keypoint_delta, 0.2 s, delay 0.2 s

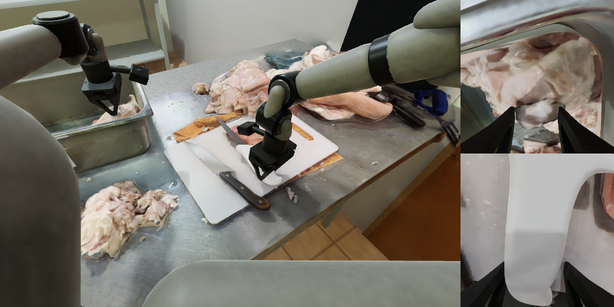R 105 469 378, -4 100 -3, 75 5 66, 51. L -303 359 505, -3 100 8, 18 9 -98, 39. Base. Camera 502, 1 73 69, 100 -2 0

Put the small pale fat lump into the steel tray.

R493499495532503525468499475 L500500500499500505501500495
